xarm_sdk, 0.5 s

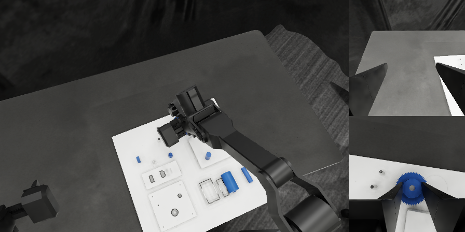R 465 -162 66, 52 12 -84, 20 -98 -1, 29. L 353 248 281, 75 -1 -66, -2 -100 0, 86. Camera 169 -34 789, 40 -14 -90, -36 -93 -1
right.set_servo_cartesian([465.1, -161.8, 65.7, -179.5, -32.5, 11.5])
right.set_gripper_position(291)
left.set_servo_cartesian([352.6, 247.9, 280.9, -179.8, -48.8, -1.3])
left.set_gripper_position(850)

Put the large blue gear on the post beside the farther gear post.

right.set_servo_cartesian([443.8, -75.3, 62.3, -180.0, -35.8, 21.3])
right.set_gripper_position(0)
